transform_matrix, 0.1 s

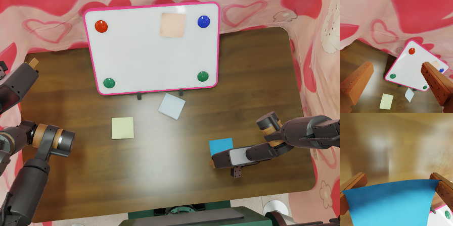R 209 -144 92, -5 40 -91, -5 91 40, 69. L 480 346 372, 73 -19 -65, 21 -84 49, 53. Camera 199 24 1132, 17 -2 -98, -11 -99 0
right matrix: -0.997 -0.052 -0.052 0.209 -0.068 0.914 0.401 -0.144 0.027 0.403 -0.915 0.092; gripper: 0.069
left matrix: 0.645 0.213 0.734 0.480 0.499 -0.845 -0.193 0.346 0.579 0.491 -0.651 0.372; gripper: 0.053

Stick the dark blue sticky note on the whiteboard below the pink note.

right matrix: -0.996 -0.089 0.027 0.288 -0.068 0.895 0.440 -0.118 -0.063 0.436 -0.897 0.099; gripper: 0.059
left matrix: 0.646 0.213 0.733 0.480 0.498 -0.845 -0.194 0.346 0.579 0.491 -0.652 0.372; gripper: 0.052
